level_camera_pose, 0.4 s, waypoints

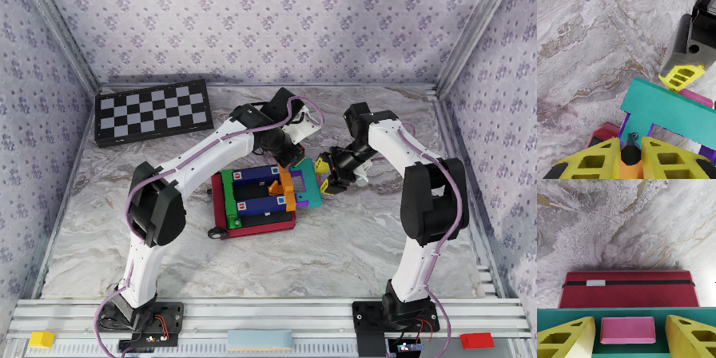R 138 855 495, -55 83 -10, 16 -1 -99, 45. L 64 792 535, 41 87 27, 56 -1 -83, 11. Camera 953, 0 86 50, 100 0 0
R534714374445583490516499401045 L516698384541587527556499417011

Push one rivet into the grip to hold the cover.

L516700383540588526556500417000
